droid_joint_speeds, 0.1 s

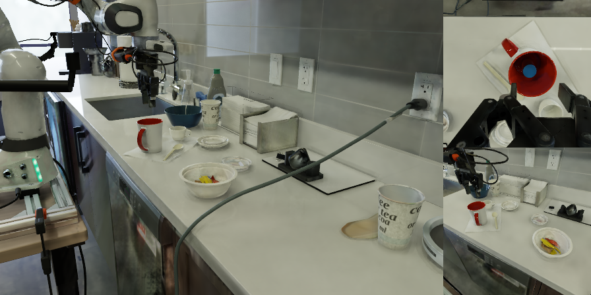R joints 12 -25 -16 -155 -9 130 5, 377 -20 172, -1 -1 -100, 0 100 -1, 61. Camera -41 -1238 451, 47 82 -33, 87 -50 0

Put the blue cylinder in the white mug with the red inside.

done
